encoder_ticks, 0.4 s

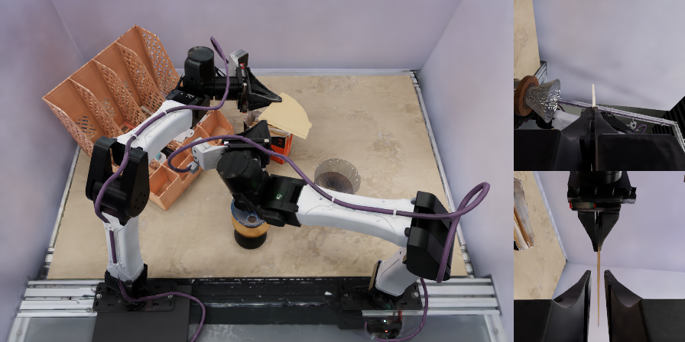R joints 68 91 72 1 63 -70, 301 -5 317, 99 7 -15, 15 -6 99, 14. L joints -23 114 92 10 60 -88, 400 -43 298, 10 -99 -12, 17 -10 98, 0. Camera -165 6 966, 48 0 -88, 0 -100 0
2821,3087,2870,2059,2765,1257,14,1785,3349,3096,2161,2734,1042,0

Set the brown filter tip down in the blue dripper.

2820,3068,2842,2096,2746,1238,14,1786,3349,3093,2163,2753,1045,0
